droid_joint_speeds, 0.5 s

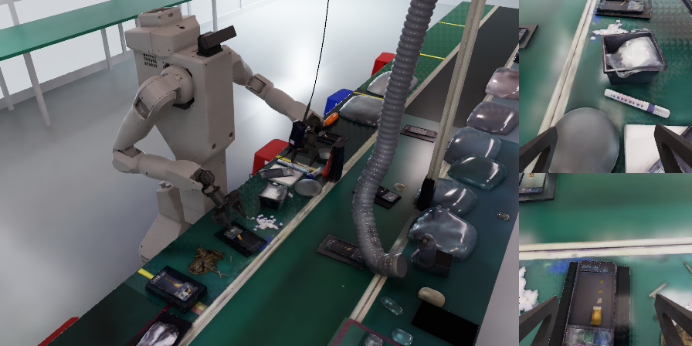R joints 38 -4 2 133 -8 -43 -9, 364 -224 118, 78 -5 -62, -6 -100 0, 89. L joints -23 52 3 -109 16 0 67, 382 278 133, 11 -82 -56, -99 -9 -6, 89. Camera 1213 -1355 1318, -45 69 -56, 84 55 0

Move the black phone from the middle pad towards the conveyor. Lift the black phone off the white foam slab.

[0.04, 0.00, 0.04, 0.03, -0.07, -0.14, -0.10, 0.01, 0.10, 0.22, -0.17, 0.00, -0.16, -0.35, 0.34, 0.01]
